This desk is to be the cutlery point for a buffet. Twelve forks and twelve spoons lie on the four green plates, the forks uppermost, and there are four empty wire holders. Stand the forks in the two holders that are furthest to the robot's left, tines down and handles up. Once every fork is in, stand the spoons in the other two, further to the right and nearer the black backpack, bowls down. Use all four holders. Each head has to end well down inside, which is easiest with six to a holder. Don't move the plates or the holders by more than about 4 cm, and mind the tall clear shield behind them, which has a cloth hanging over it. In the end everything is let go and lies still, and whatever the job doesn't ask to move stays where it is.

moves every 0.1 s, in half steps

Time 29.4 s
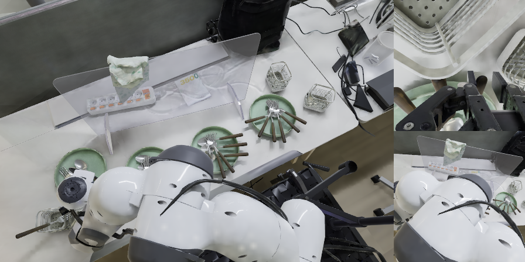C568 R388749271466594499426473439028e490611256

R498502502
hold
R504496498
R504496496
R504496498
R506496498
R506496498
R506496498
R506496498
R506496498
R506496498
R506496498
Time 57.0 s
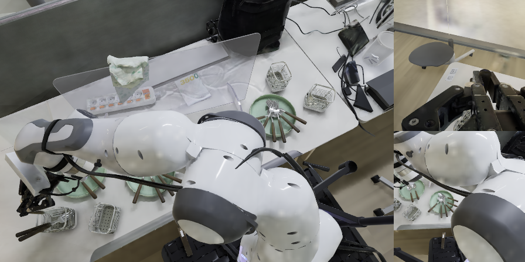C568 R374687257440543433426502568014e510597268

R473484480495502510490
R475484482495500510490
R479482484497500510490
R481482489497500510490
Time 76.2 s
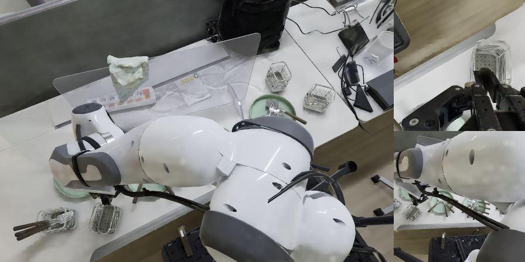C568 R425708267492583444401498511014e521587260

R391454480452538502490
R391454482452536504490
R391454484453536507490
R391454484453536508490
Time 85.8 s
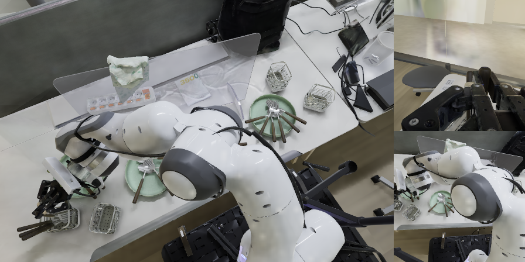C568 R373707257433517428426500568014e503616283

hold
hold
R500498502498500498516
R500498500498500498516
R500498500498500500516
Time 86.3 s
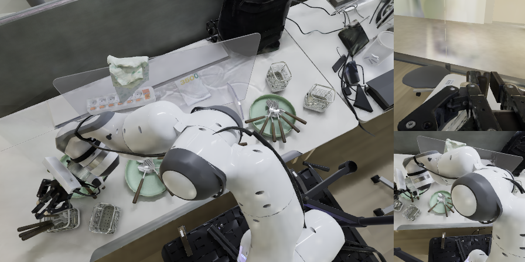C568 R373707257433517428427500568027e503616284

R500498500500500500507
hold
hold
hold
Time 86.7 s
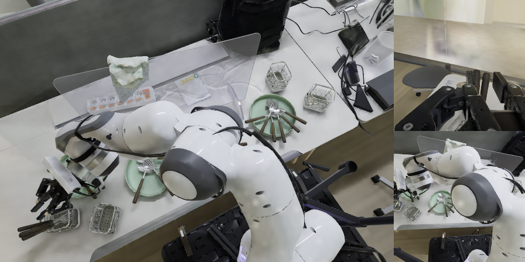C568 R373706257433517428427500568030e503616284

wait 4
R508490507
R513480513
R526464524502498498500
R538450533504494496500
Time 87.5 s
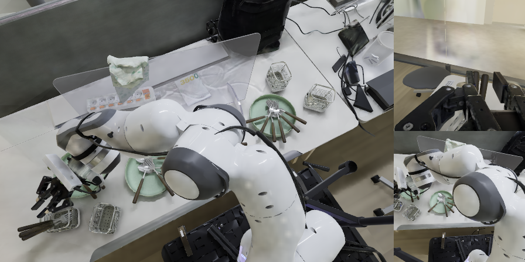C568 R374704259433517427426500568030e505614283

R559460537513484489500
R574474536519476483500
R582500532528468478505
R582520526532464478505
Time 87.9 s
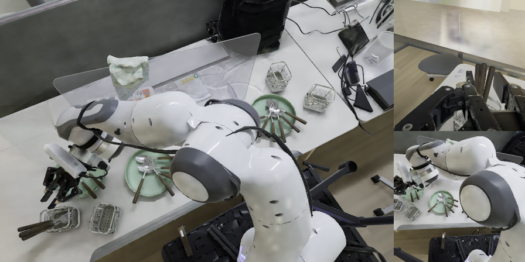C568 R385700265445529422418500558034e509608282

R579532522534464478510
R575538522534464480507
R571538521535462483511
R568534525537462485506
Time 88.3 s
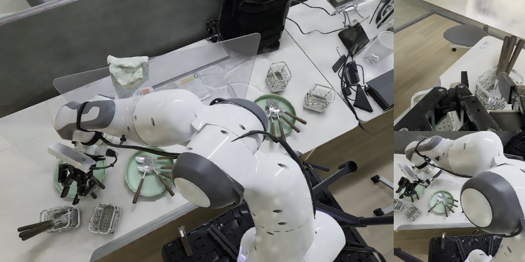C568 R399706269464547420409501541046e511604279

R566528529539462487511
R566524531539462489507
R568520531541460491511
R570518531541460493506
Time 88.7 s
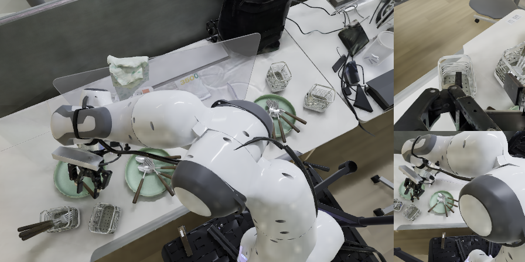C568 R410709273481562424403501526057e511601276

R572518530540460495511
R578520528540460497507
R582522526540458501511
R584522526540456505507
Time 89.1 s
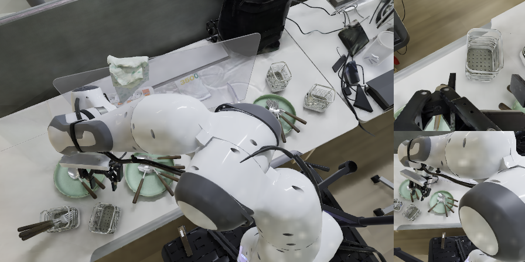C568 R423712279499578438400504506073e513596271

R582522528541454509511
R580522530543454511507
R580522528543452513511
R580520528541452515507
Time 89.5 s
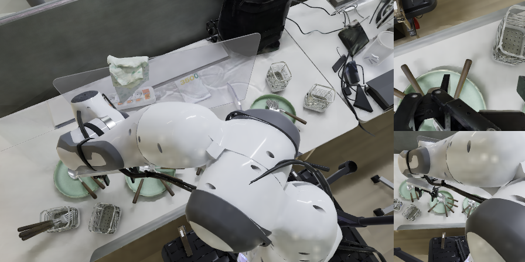C568 R437715284509589455401503487086e518590264

R582518528539450517505
R582516530539450519500
R582514530539450519500
R580512528537450521500
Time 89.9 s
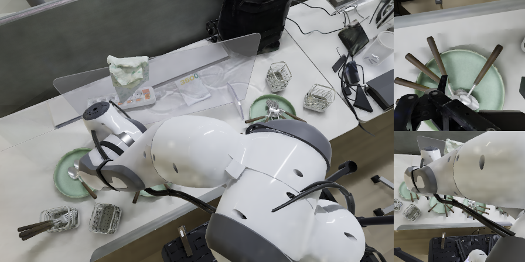C568 R450718289511596474406502467088e525584256

R555506518527460516500
R547504516525462518500
R539502517523464518500
R535504519521466518500
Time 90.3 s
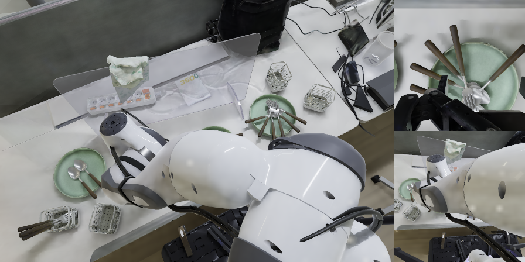C568 R459720292509599487411502455088e531580250

R529502516517470513500
R521500516515472513500
R513500517513474511500
R507500517511476511500
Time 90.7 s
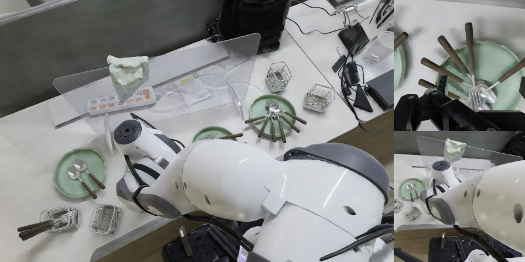C568 R465721293506600493415501448088e535578246

R505500514511478511500
R501498514509480511500
R501498514509480509500
R501498514509480509500
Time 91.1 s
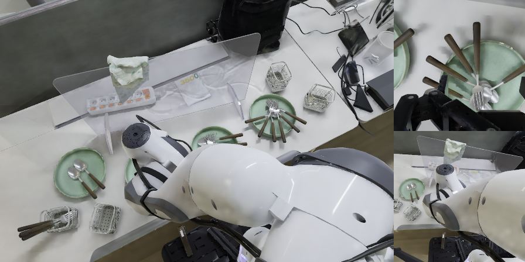C568 R467721294504600496417501444088e537578244

R497498514509480509500
R491496511507484509500
R487496511506486506500
R483494511504486506500
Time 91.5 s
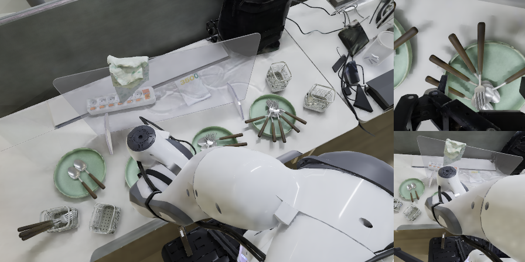C568 R469721294502600498418501442088e538577243

R481494511504486504500
R481496511504488504500
R483498509504490504500
R487498507502494502500
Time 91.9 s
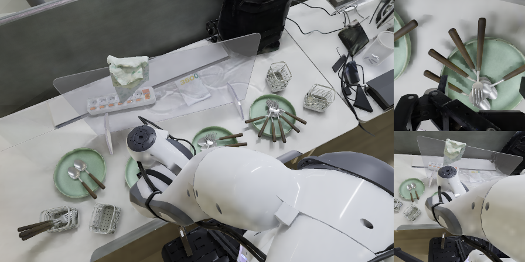C568 R468721295501600500421500439088e538577243

R490500503
R494500502
R494500502
R494502500
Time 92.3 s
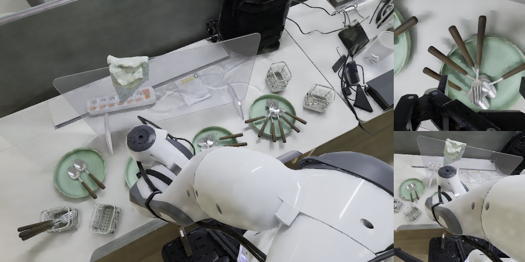C568 R467720296500600501422500438088e538577243

R496502500
R496504498
R496504498
R498504498
R498504498
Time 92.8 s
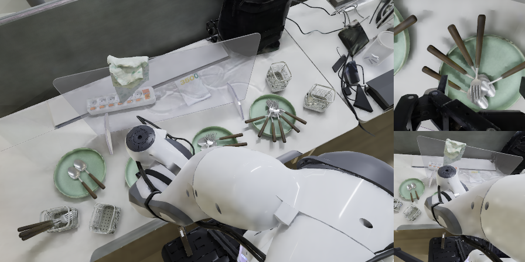C568 R467720296500600501422500437088e538577243

hold
hold
hold
hold
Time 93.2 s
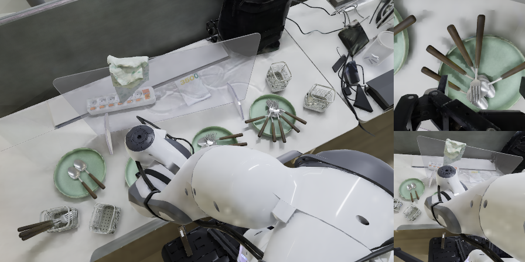C568 R466721296500600500422500437088e537578244

hold
hold
R507514488502500502460
R514530477504500502460
R521554463506500506460
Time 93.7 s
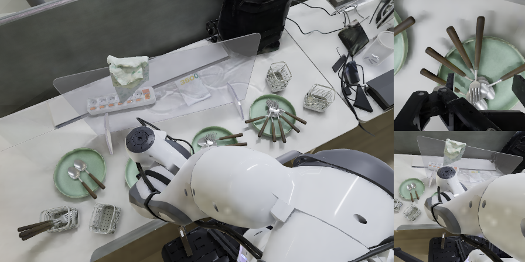C568 R467722294500600500422500437069e536578244

R528572452509502509462
R532584446511502509472
R532586446511502509482
R523562458507502509492
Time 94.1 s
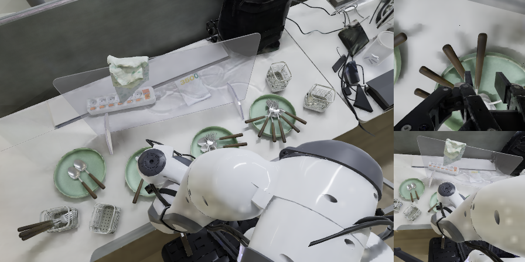C568 R471734288498600505422502437036e533579248

R517558465503502508500
R512552477503502508500
R509552481504502506500
R509542481502502506500
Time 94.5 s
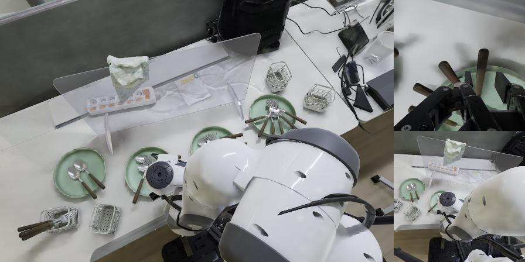C568 R473741285496600508422502437036e528582254

R505538482500502506500
R501532486
R499528490
R496526494
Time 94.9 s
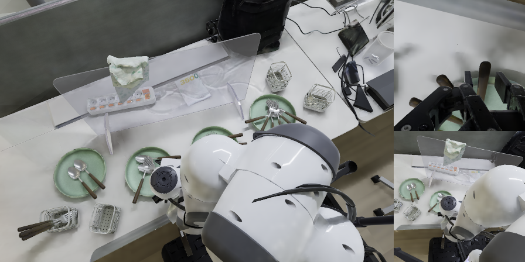C568 R474746283495600508422501437036e524584256

R494520496
R492520497
R492518497
R492520497
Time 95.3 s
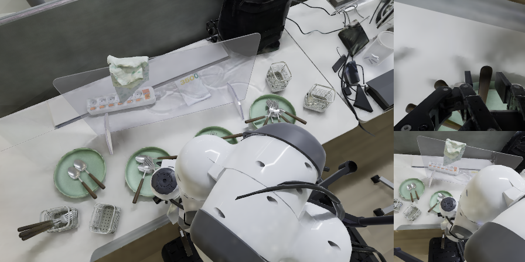C568 R474749283495600508422501437036e520586257

R494514498
R494510498
R494504498
R494500498
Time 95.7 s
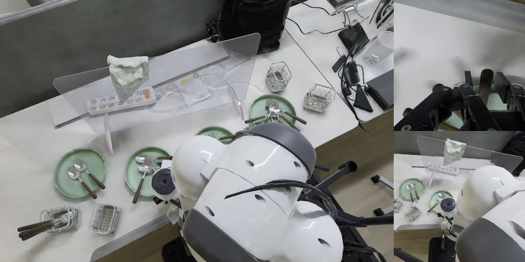C568 R474751283496600507422501437036e518588258

R494498498
R494498498
R496500498
hold
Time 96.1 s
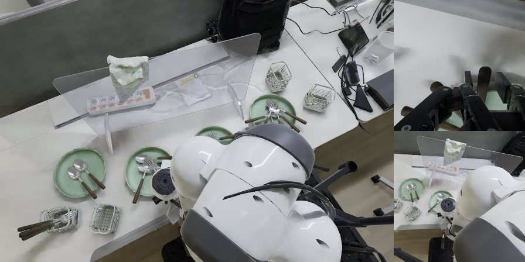C568 R473750283494600508422500437036e517588257

hold
R502500498
R504498498
R504498498
R504498498
R502498498
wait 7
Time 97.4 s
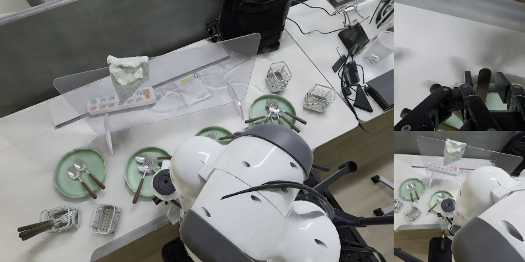C568 R473751283494600508422500438036e517588257

R500498500502500500464
R500498500502500500464
R500498500502500500468
R500498498500500500478
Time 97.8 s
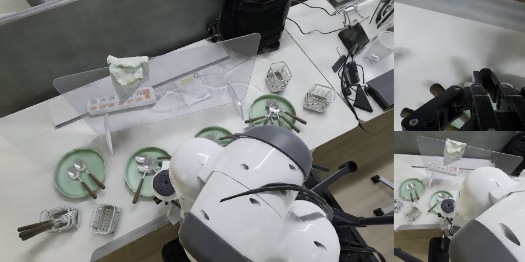C568 R473751283494599508422500438015e517588257

R500498500500500500486
R502498500500500500486
R502498500500500500486
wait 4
R500490502
R500482502
R500468502
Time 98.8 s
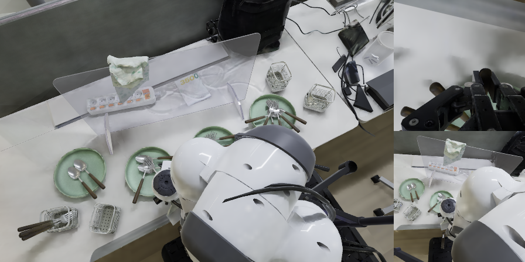C568 R473750283493599508422499438015e518587256

R500456500
R496438500498504496490
R492426497496506494490
R479420490493510489490
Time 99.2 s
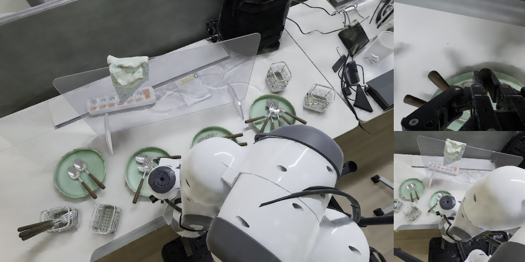C568 R471742282494600507419499442015e526583254

R467420483489514487490
R448428474483520487490
R430436471477524486490
R416448470473528486490
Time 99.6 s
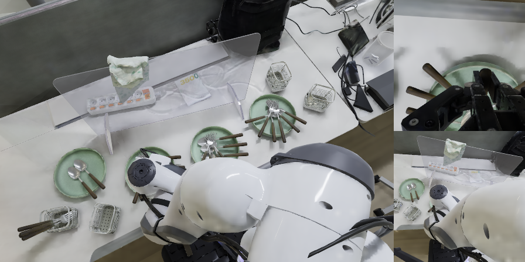C568 R465731280501600501412501452015e532579246

R408456467469528488490
R402462465467532489490
R397468458465534489490
R393472454463536489490
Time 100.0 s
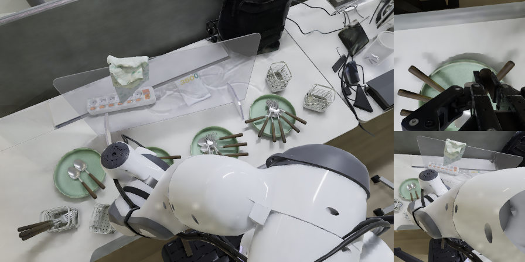C568 R455723278505599489406501467015e531579246

R389474452461536491490
R387474451460534493490
R387472451458534495490
R387470449458534495490
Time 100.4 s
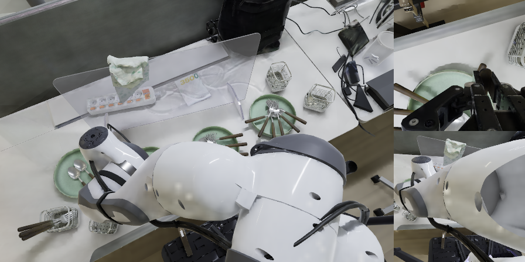C568 R443717274505596474401500484015e527582250

R387468449458534497490
R386466449458534497490
R385464451458534499490
R385462451458532501490
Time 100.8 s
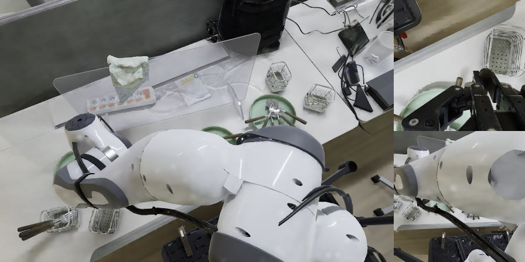C568 R431710269499591459400500502015e523584255

R387462453458532503490
R387462453458532505490
R387460453458534505490
R389458456457534507490
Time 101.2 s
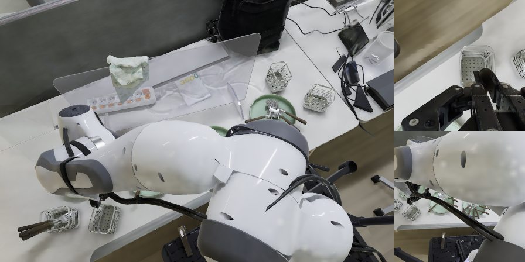C568 R419705266491585448401499516015e520587258

R389458458457532507490
R389456459459532509490
R387456459457532511490
R387456461457532513490
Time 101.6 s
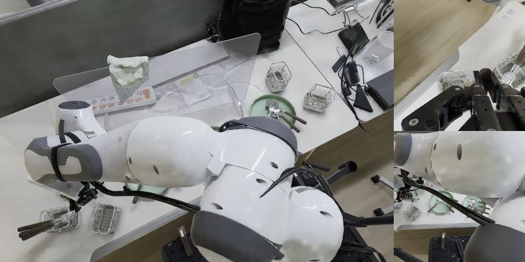C568 R405697261477575438406499534015e517589261

R384456463457534515490
R382460469459536517490
R380462471460536519490
R380464473460536521490
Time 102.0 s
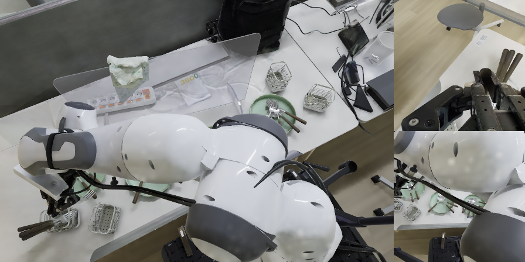C568 R392691257460562432413499550015e515591263

R382466473462534521490
R407478479471524518490
R415484480475520518490
R419488482479518518490
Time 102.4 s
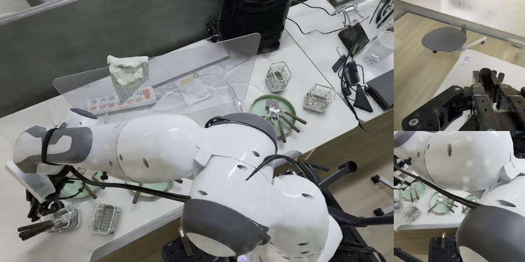C568 R382687254448551431421501561015e513593265

R421488482481516519490
R431492483483514517490
R437496483485510515490
R443500484487508513490
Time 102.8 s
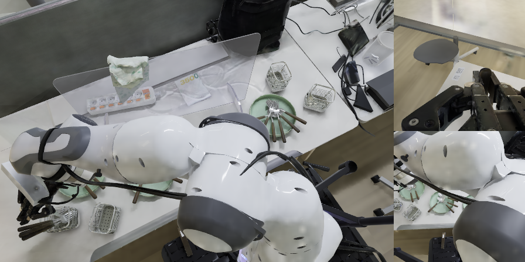C568 R376686252442545432424501565015e511595266

R447502484489508511490
R447502484489508511490
R451502484491506509490
R453504484491506509490
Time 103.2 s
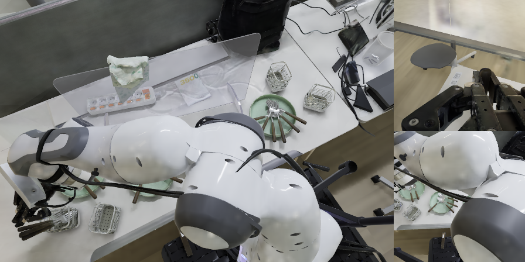C568 R373686250440543432425501566015e510596266

R453506482493504508490
R457506485493504508490
R461506487493504508490
R465504489493504508490
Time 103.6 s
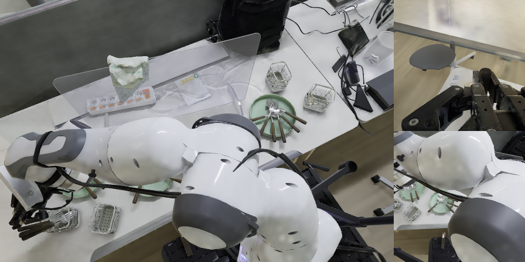C568 R372686249440542432425501567015e509597266

R467504491493504508490
R468504494493504508490
R468504494493504508490
R472504494494502506490
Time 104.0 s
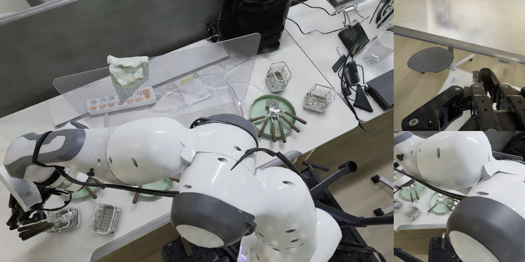C568 R370686248438540432426500567015e508598267

R480504495496502504490
R488502499
R496498500
hold
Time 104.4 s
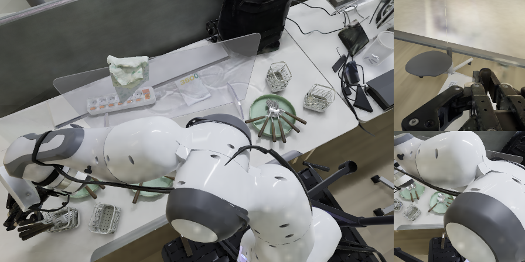C568 R367687248437538432427501568015e506600268

R504496500
R504496500
R506498500
R506498500
R506498500
R506498498
R506498498
R506498498
R506498498
R506500498
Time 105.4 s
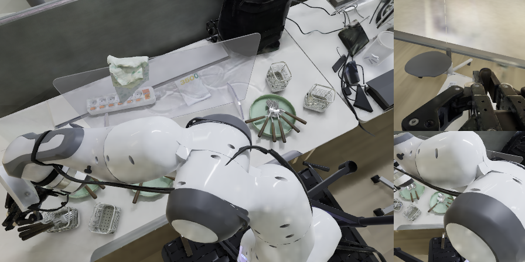C568 R367686248437538432427500568015e506600268

R506502498
R506504498
R506504500
R504502500
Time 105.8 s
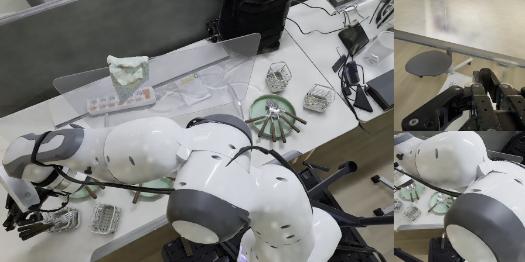C568 R367687248437538432427500568015e506600268

hold
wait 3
R504514506
R509530511
R509548511
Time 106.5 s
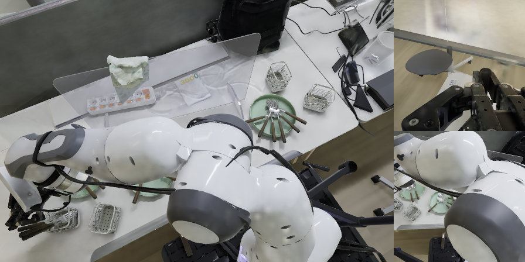C568 R369688249438539432427501568015e506600268

R507560511
R501568508
R496568506
R492556503498498506490
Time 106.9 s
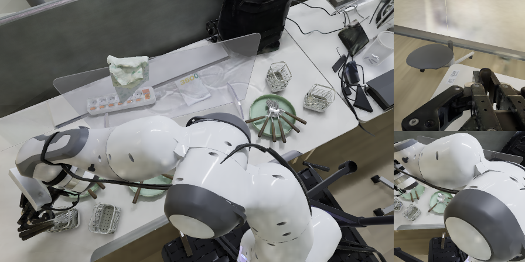C568 R371696250438541433427502568015e505602270

R488550503498498506490
R486540503500498506490
R486538505500498506490
R488544505500498506490
R488548505500498506490
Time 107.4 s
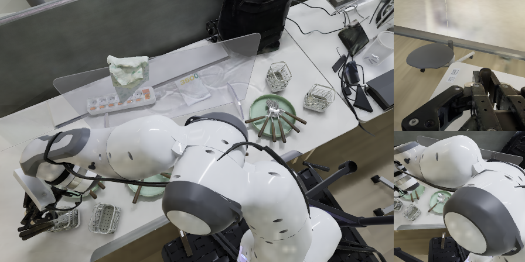C568 R371698250438540432427502568015e505603271

R488554505500498506490
R490560505500498506490
R490562505
R488546505
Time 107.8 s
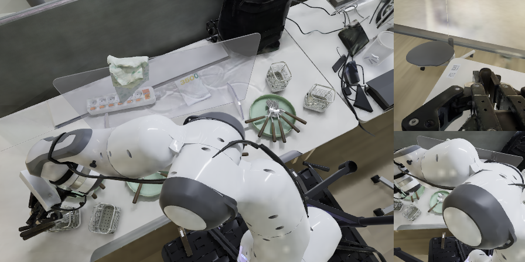C568 R372703250438540432427502568015e503605272

R482526505
R480512504500500506490
R478508504500500506490
R478506504500500506490
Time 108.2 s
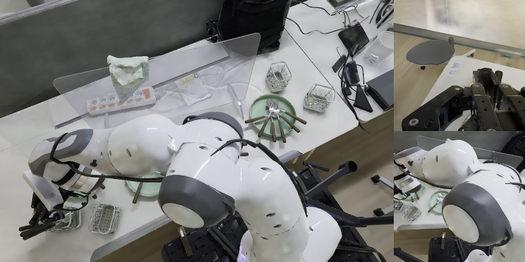C568 R373706250438540432427502568015e503606273

R480506504500500506490
R480508502
R484508499
R488506497
